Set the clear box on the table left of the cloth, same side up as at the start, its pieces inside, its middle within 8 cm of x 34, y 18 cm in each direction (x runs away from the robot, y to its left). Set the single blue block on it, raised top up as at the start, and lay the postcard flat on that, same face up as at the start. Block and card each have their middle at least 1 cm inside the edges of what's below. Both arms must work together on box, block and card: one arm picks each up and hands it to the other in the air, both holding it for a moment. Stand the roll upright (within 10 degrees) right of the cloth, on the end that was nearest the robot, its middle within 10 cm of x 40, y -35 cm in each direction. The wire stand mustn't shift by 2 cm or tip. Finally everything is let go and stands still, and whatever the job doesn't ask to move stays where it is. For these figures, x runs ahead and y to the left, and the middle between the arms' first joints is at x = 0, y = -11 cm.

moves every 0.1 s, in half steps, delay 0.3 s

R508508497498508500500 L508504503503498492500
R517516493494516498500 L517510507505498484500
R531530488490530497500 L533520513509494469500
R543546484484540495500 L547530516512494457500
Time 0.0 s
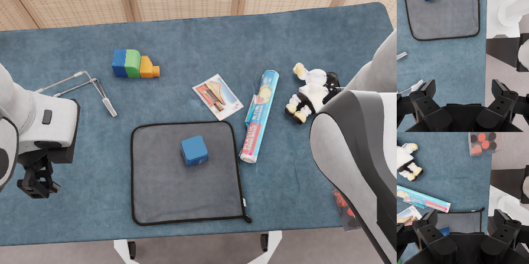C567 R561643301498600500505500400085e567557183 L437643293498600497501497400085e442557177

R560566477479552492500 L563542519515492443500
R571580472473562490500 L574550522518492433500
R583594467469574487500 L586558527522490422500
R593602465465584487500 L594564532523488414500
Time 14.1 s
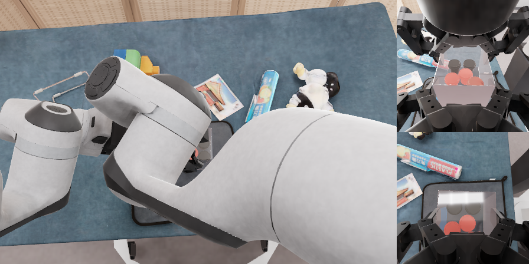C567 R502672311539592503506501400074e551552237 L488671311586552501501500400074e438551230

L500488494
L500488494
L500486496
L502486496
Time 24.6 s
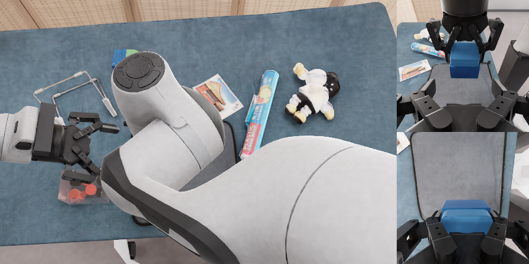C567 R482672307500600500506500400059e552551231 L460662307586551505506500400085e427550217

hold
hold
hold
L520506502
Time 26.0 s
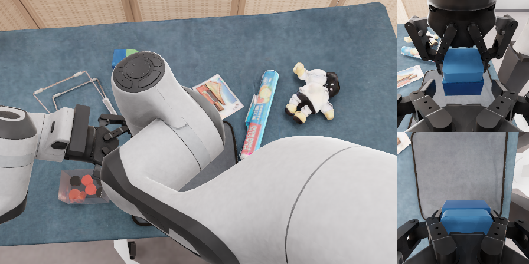C567 R482672307500600501506501400059e552551231 L474668307586550500500500400084e432550224

L504502504502492500460
L504502504502492500460
L506502504502492500460
L506502500500494500460
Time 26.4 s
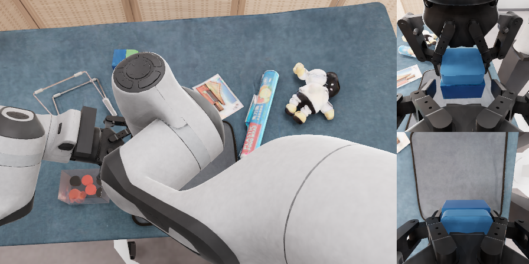C567 R482672307500600500506500400059e552551231 L475669307586550500500500400068e433550226

R498496500 L504500500500496500460
R498494500 L504498500500496500460
R498492500 L504498500
R498492500 L504498500
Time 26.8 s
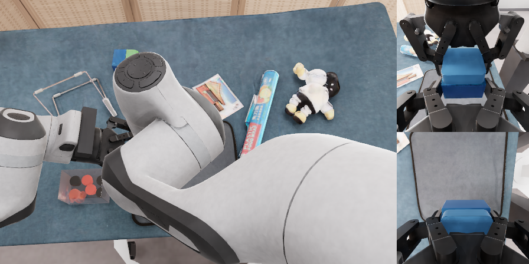C567 R482673307500600500506500400059e552551232 L475670307586550502502500400060e433550226

R496492500
R496492500
R496492500
R496492500
R496492500
R496492500
R496492500502500500525
R496492500502500500525
R496492500502500500525
R498494498500500498518 L502496498
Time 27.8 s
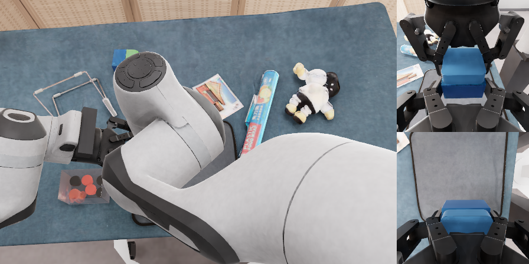C567 R482673308500600500506500400059e552551232 L475670307586550502502500400060e433550226

R508504495500500498506 L502492496
R517510491 L500490498
R519510492 L500490498
R517510493 L500490498
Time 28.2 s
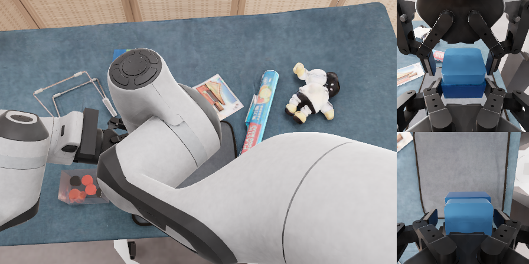C567 R480671309498600501506501400084e552551231 L476671308586551503503500400060e433550226

R514506495 L500490498
R512502499 L500492498
R508498503 L498494498
R506496504 L498498496
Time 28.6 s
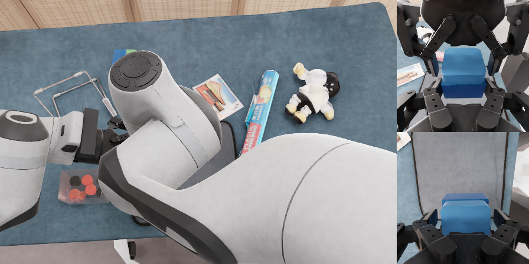C567 R481672307499600500506500400085e552551231 L476670308586551503503500400060e433550226

R510474505 L477506492
R512454503 L455514488
R523440512500488500460 L419524481
R530432523500476502460 L390534475
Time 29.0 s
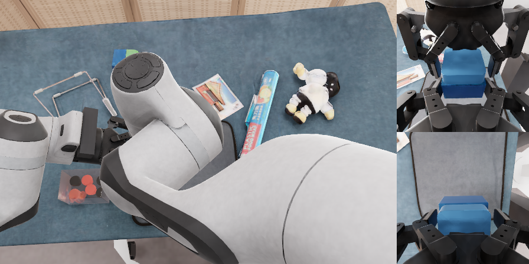C567 R482672307500600500505500400085e553551230 L476670308586550503504501400060e432550225

R536462545498454504460 L360546470500502500490
R537494563495438508460 L340560467
R540530580491422509468 L328570466
R542554594489410509478 L322576469498504506490
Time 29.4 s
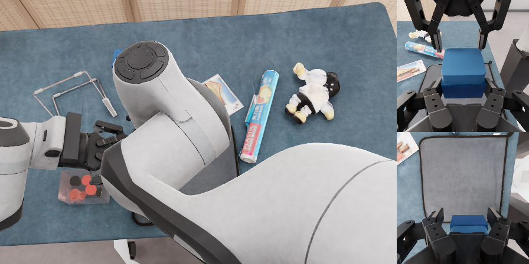C567 R487664310502600503514503401051e554550227 L464671305587549506506501400060e431550226

R538570605489402511493 L336578474495506508490
R533580617491398511500 L349576478493508507490
R530584623491398511500 L385578481493512507490
R532584627493396509500 L413578485494514505490
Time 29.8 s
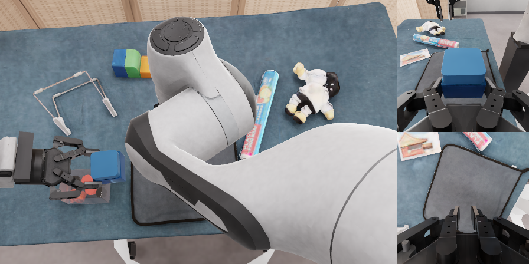C567 R498667320500600501554501416019e556550231 L440677300587547511511503401060e431553234

R534582629493396509500 L443580489494514505490e502562623
R538582630495394510500 L464582493494512503490e501562608
R539582632495394510500 L480572498494510502490
R542584630495394508500 L488560503496508500490
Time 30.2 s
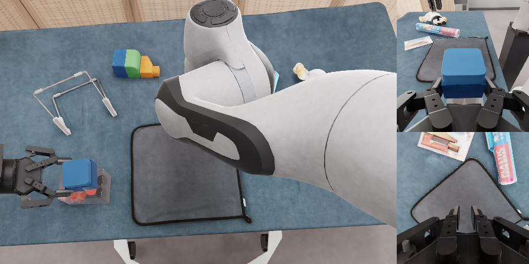C567 R507676334497600496588501453019e556554245 L426684297586550510510503401060e431557248

R542584628495396508500 L490544505
R540584624493398507500 L489532507
R535578615493406507500 L489526507
R531574607493414507500 L489522507
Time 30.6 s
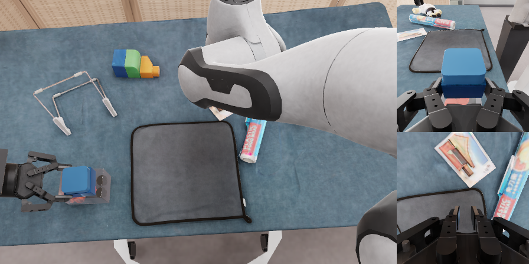C567 R516684350496600494600504504019e558560259 L425691296586551506507500400060e431561255

R522566594493426507500 L489522507
R515560582493436507500 L490522505
R507550565496448506500 L492522499
R502544554496460506500 L494520496
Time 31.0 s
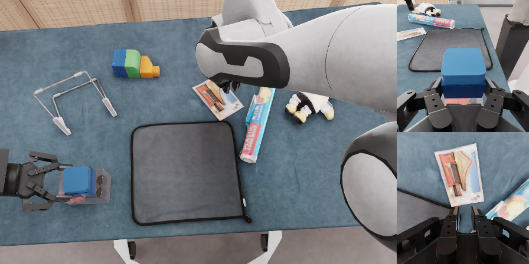C567 R525692364498600491588506547019e561568272 L425691297586550506507501400060e431563257

R495538540496470504500 L497518494
R491532531496478504500 L497516494
R490528523496486504500 L497516494
R488526519498490504500 L497516494
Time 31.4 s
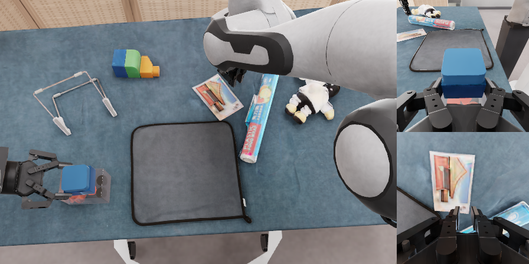C567 R528696370499599490576507564019e562574278 L424692298587548505505500400060e431565260

R491526515498492504500 L497516494
R491526513498494504500 L497516494
R491526513498494504500 L497516494
R491526513498494504500 L497516494
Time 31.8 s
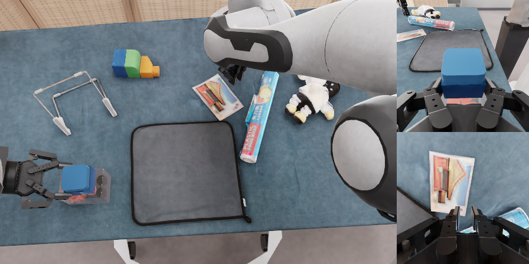C567 R528696372499599489574508567019e563575279 L424692298587548505505500400060e431565261

R491526513498494504500 L497516494
R493522511 L497516494
R495514508 L497516494
R498504504 L497516494
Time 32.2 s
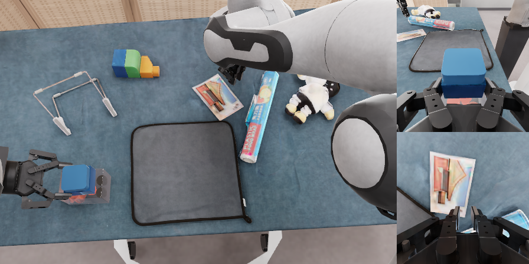C567 R527698372499599489573509568019e563577281 L424692298587548505505500400060e431565261

R500496500 L497516494
R500490496 L497516494
R500490494 L497516494
R502492494 L497516494
